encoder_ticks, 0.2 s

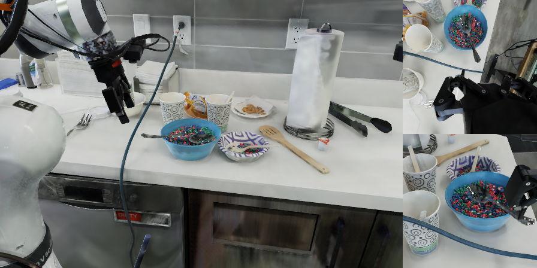R joints 5 -17 2 -154 -25 140 -83, 419 6 144, 12 -27 -96, -95 -32 -3, 88. Camera -281 -405 513, 84 25 -47, 29 -96 0
2105,1854,2072,299,1768,3641,1099,88

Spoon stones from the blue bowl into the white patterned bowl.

2104,1829,2035,249,1696,3713,947,88
